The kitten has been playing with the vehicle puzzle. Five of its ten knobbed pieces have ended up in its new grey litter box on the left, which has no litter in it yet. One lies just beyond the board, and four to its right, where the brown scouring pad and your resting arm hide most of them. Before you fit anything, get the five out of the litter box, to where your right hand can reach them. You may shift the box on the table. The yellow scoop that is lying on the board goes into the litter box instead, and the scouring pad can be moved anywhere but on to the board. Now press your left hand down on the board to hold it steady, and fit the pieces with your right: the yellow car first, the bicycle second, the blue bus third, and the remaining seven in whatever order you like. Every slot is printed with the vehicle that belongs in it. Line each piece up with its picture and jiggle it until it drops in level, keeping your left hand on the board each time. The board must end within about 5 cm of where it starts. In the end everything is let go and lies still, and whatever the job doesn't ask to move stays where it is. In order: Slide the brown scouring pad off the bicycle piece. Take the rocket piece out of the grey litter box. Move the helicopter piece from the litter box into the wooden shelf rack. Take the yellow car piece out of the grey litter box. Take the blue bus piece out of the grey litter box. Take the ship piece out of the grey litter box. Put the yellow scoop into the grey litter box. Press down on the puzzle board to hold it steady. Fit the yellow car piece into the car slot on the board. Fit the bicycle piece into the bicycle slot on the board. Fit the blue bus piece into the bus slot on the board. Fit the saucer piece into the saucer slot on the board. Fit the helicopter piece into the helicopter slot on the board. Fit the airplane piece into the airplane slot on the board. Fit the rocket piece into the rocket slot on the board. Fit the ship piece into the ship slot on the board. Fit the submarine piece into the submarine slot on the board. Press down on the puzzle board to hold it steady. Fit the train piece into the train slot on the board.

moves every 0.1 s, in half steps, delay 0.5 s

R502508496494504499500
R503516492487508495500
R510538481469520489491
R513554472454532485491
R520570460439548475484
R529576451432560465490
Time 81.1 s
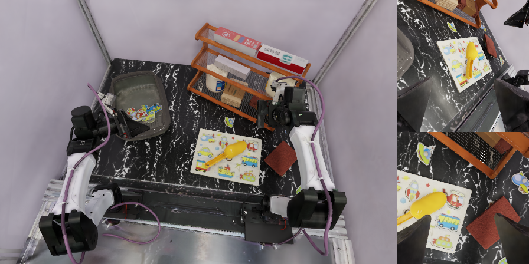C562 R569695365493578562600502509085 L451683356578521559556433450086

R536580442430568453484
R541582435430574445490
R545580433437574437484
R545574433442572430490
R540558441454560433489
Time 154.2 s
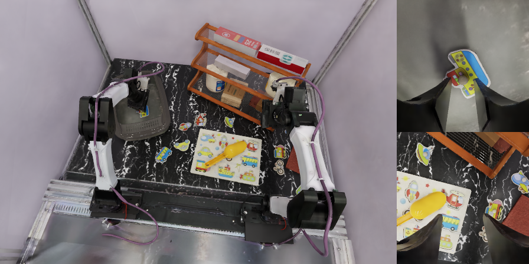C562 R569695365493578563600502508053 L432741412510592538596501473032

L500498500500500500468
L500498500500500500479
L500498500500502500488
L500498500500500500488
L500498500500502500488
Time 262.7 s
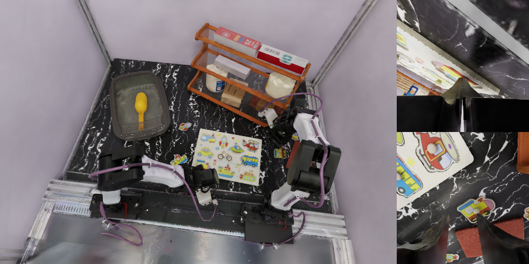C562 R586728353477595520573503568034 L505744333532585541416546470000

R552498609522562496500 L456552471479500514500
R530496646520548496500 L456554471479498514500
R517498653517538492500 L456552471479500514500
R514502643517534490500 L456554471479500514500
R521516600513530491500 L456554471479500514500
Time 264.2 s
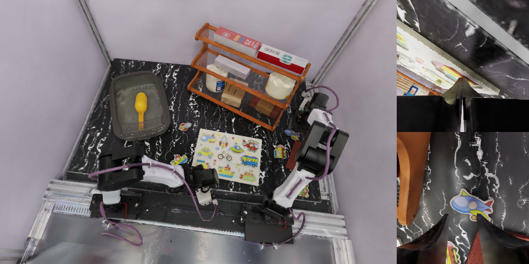C562 R611736381504589545597506478034 L505744333532585541416546470000

R519508504501504490500 L456552471479500514500
R519506504503504490500 L456552471479500514500
R516504502503504490500 L456552471479500514500
R512502501501502494500 L456554471479500514500
R508500501 L456554471479500514500
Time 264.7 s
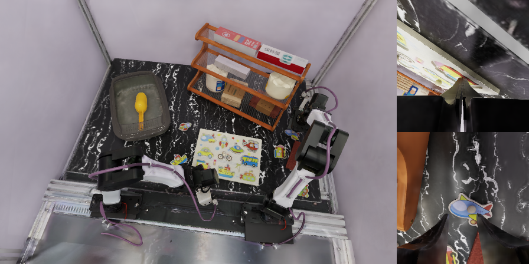C562 R611737381506589546597505478034 L505744333532585541416546470000

R504496502 L456554471479498514500
R502496502 L456554471479500514500
L456552471479500514500
L456554471479500514500
R506498497502502500500 L456554471479500514500
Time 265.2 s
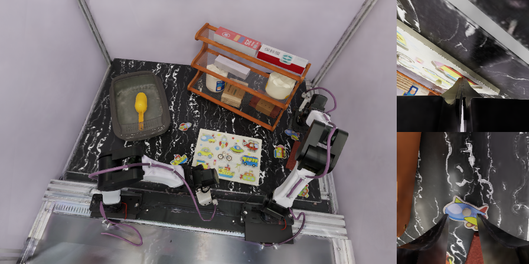C562 R613739382510588546597502476034 L505744333532585541416546470000

R511496493502504502500 L456554471479500514500
R511502493 L456554471479500514500
R507508493 L456554471479500514500
R506514495 L456554471479500514500
R501520494 L456552471479500514500
R499522494 L456552471479500514500
R499524494 L456554471479500514500
R499522494 L456554471479500514500
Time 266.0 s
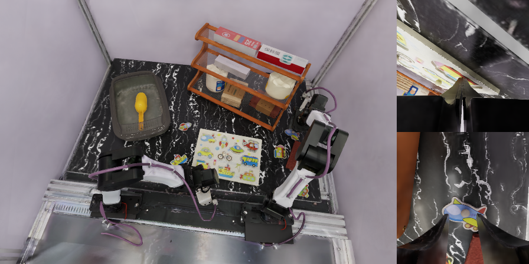C562 R614739382510588547597501476034 L505744333532585541416546470000

R502518496 L456554471479500514500
R501514494 L456554471479500514500
R499510494 L456554471479500514500
R499510492 L456552471479500514500
R499510492 L456552471479500514500
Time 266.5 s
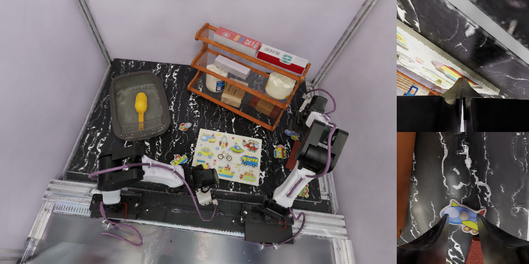C562 R614741382511588547597501476034 L505744333532585541416546470000

R499510492 L456554471479500514500
R499508494 L456554471479500514500
R500504496 L456554471479500514500
L456554471479500514500
L456552471479500514500
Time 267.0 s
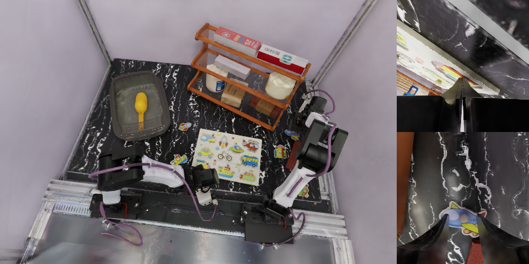C562 R614742382511587547597501475034 L505744333532585541416546470000

L456552471479500514500
L456552471479500514500
R498502500 L456552471479500514500
L456552471479498514500
R498502500500500500466 L456554471479500514500
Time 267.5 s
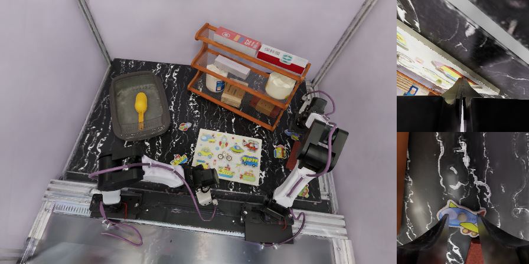C562 R614743381511588547597501475034 L505744333532585541416546470000

R500502500500500500466 L456552471479500514500
R500500502500500500479 L456552471479500514500
R500500502500500500488 L456554471479498514500
R500500502500500500488 L456552471479500514500
R500500502500500500488 L456554471479500514500
R500488502 L456552471479500514500
R500476502500498500490 L456552471479500514500
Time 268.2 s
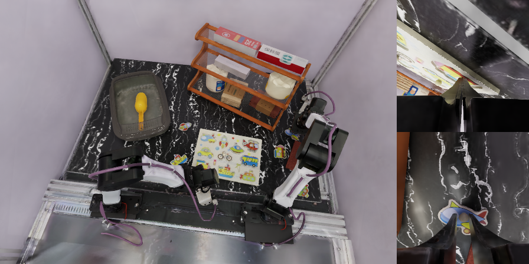C562 R614743381510588547597502475013 L505744333532585541416546470000

R498444496500494500490 L456554471479500514500
R495414492500492500490 L456554471479500514500
R487392469500490498490 L456552471479500514500
R478376450504488496490 L456552471479500514500
R455394422505484493490 L456554471479500514500
R433428401502482496490 L456552471479500514500
R397472405496478498490 L456554471479500514500
R375492427492476499490 L456552471479500514500
R352496474496472498490 L456554471479500514500
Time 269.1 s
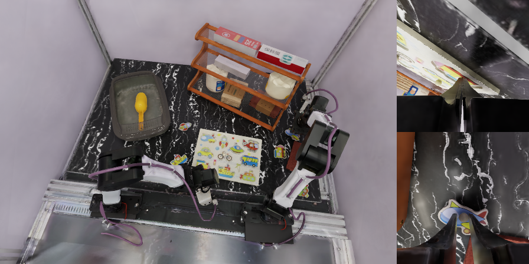C562 R613737378508589544597504476013 L505744333532585541416546470000

R341494500498472496490 L456554471479500514500
R341492516500478496490 L456552471479500514500
R345494519499482494490 L456552471479500514500
R352492522501486494490 L456554471479500514500
R354494526503488494490 L456552471479500514500
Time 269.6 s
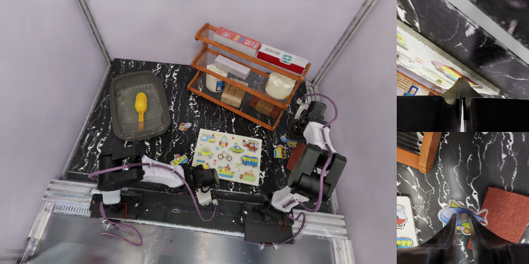C562 R597728364504589546599503487013 L505744333532585541416546470000

R355494534505490493490 L456554471479500514500
R354490544507490493490 L456554471479500514500
R351482553511490495490 L456554471479500514500
R349482553514490496490 L456552471479500514500
R361490550512490497490 L456552471479500514500
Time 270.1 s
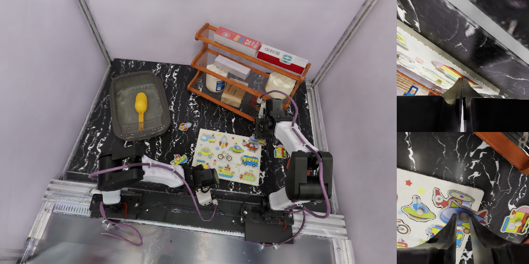C562 R563729365492590543599504510013 L505744333532585541416546470000

R372498544512490497490 L456554471479500514500
R405510537512494497490 L456554471479500514500
R431516532512498497490 L456554471479500514500
R465514526512502497490 L456552471479500514500
R481506528512504497490 L456552471479500514500
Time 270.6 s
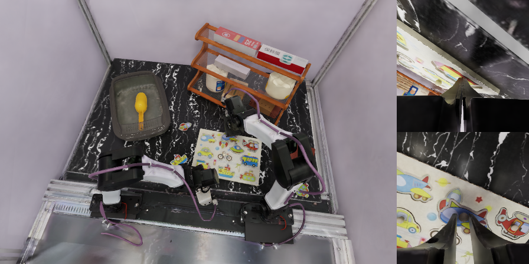C562 R535731369488591540597502524013 L505744333532585541416546470000

R487496526514504498490 L456554471479500514500
R486492520512502499490 L456554471479500514500
R485492514512502497490 L456554471479500514500
R487496508510502497490 L456552471479500514500
R491498505508502495490 L456554471479500514500
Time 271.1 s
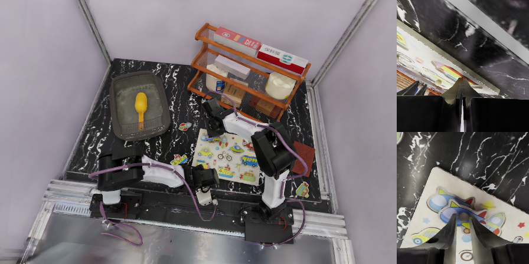C562 R516739372486591539595502531013 L505744333532585541416546470000

R494498505508502495490 L456554471479500514500
R498500504506502495490 L456554471479500514500
R498500502505502493490 L456552471479500514500
R500500502505502493490 L456552471479500514500
R500498502505502493490 L456554471479500514500
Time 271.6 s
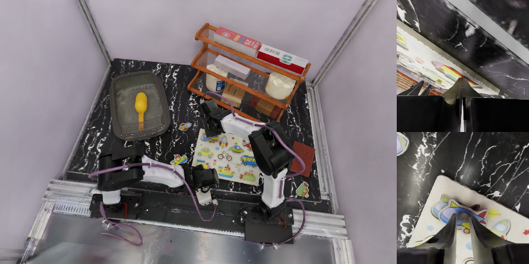C562 R513740374485590542595502531013 L505744333532585541416546470000

R502496502505502493490 L456554471479500514500
R502496504506502495490 L456552471479500514500
R502496504506502495490 L456552471479500514500
R502496502504500496490 L456554471479500514500
R502496502 L456554471479500514500
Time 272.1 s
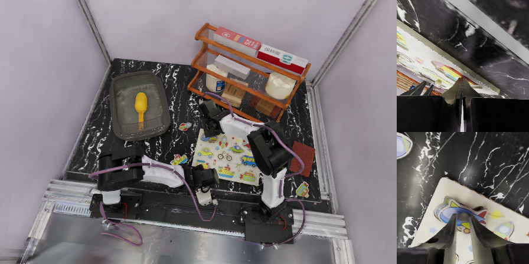C562 R512740374484589542595502530013 L505744333532585541416546470000

R504498500 L456554471479500514500
L456552471479500514500
L456552471479500514500
L456554471479500514500
L456554471479500514500
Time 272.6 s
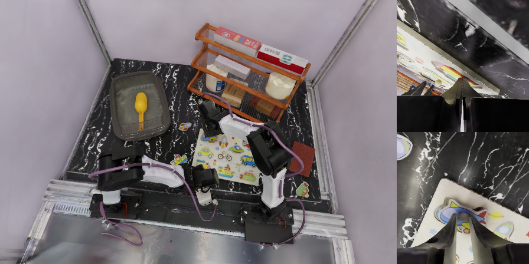C562 R512740374486589544595500530013 L505744333532585541416546470000

R496498496 L456554471479500514500
R492500497 L456554471479500514500
R489502495498498502490 L456554471479500514500
R489502495 L456554471479500514500
R492504497 L456552471479500514500
R492504497 L456554471479500514500
R492504497 L456554471479500514500
R492504499 L456552471479500514500
R494504499 L456554471479500514500
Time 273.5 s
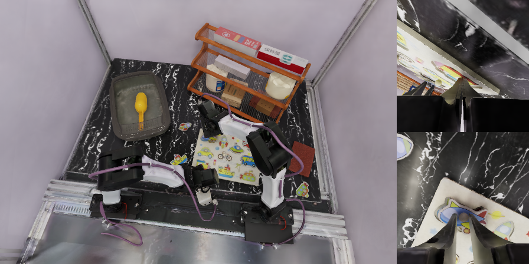C562 R512740374487589544595499530013 L505744333532585541416546470000

R494504499 L456554471479500514500
R494504499 L456554471479500514500
R494504499 L456552471479498514500
R496502500 L456554471479500514500
R496500502 L456554471479500514500
R496498502 L456552471479500514500
R496498502 L456552471479500514500
R496496502 L456554471479500514500
R498496502 L456554471479500514500
R498496502 L456552471479500514500
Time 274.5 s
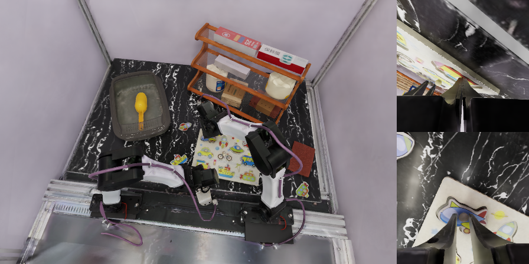C562 R511741373487589543595499530013 L505744333532585541416546470000

R498496504 L456552471479500514500
R498498504 L456554471479500514500
R498498504 L456554471479500514500
R498496504 L456552471479500514500
R500498502 L456554471479500514500
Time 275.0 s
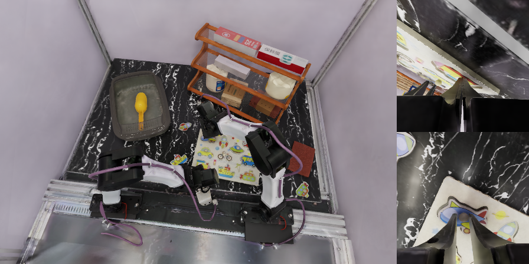C562 R511741373486589543595500530013 L505744333532585541416546470000

R500498502 L456554471479500514500
L456552471479500514500
L456552471479500514500
R500498502 L456554471479500514500
R500500502 L456554471479500514500
L456554471479500514500
L456552471479500514500
L456554471479500514500
L456554471479500514500
L456552471479500514500
L456554471479500514500
L456552471479500514500
L456552471479500514500
R500500500500500500523 L456554471479500514500
R500500500500500500523 L456554471479500514500
R500500500500500500521 L456552471479500514500
L456554471479500514500
L456554471479500514500
L456552471479500514500
L456552471479500514500
L456552471479500514500
L456552471479500514500
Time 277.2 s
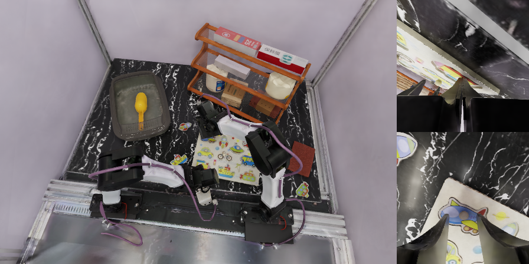C562 R511741373486589544595501530034 L505744333532585541416546470000

L456554471479500514500
L456554471479500514500
L456554471479500514500
L456554471479500514500
L456552471479500514500
L456552471479500514500
R500492500 L456554471479500514500
R500482500 L456554471479500514500
R492464505 L456554471479500514500
R487448506 L456552471479500514500
R464448518494502497500 L456552471479500514500
R445454526489502495500 L456554471479500514500
R417486535483504490500 L456552471479500514500
R409520534476506487500 L456554471479500514500
R424542523474508483500 L456554471479500514500
R445548512476510483500 L456552471479500514500
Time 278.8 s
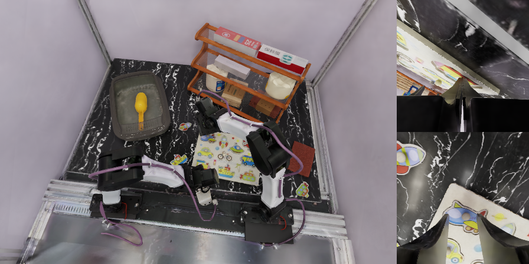C562 R508736376484588545595501530034 L505744333532585541416546470000

R483536494480510482500 L456554471479500514500
R503522488484508486500 L456554471479500514500
R518516482489508487500 L456552471479500514500
R518514484493506489500 L456554471479500514500
R517516486495504491500 L456554471479500514500
